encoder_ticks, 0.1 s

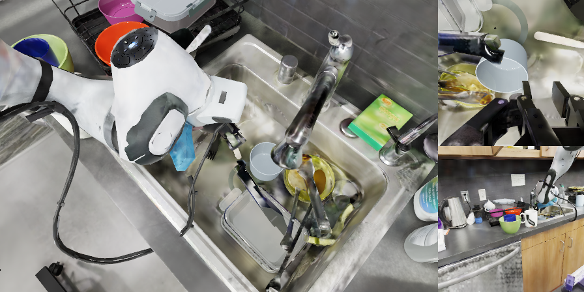R joints -1 31 -15 -115 -20 172 29, 679 -183 0, 36 -26 -89, 40 91 -10, 30. Camera 417 -356 560, 34 30 -89, 65 -76 0
2033,2403,1880,734,1825,4000,2376,30

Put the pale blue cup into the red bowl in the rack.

2052,2463,1850,778,1824,4027,2409,30
